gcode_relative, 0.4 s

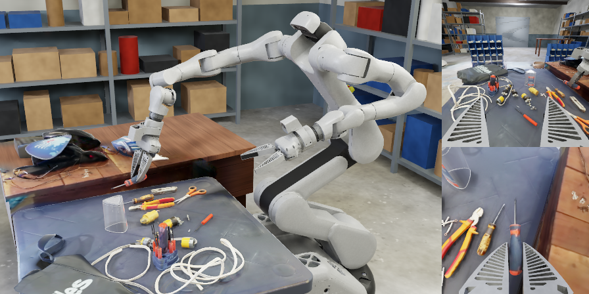R 670 -129 81, 36 3 -93, 42 -90 13, 26. L 349 247 232, 94 -3 -33, -3 -100 1, 119. Camera 989 1682 864, -33 -88 -34, -94 35 0

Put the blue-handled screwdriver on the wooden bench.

T1 G91 G1 X7.5 Y-36.7 Z61.8 A0.3 B-0.1 C0.0 S21.8
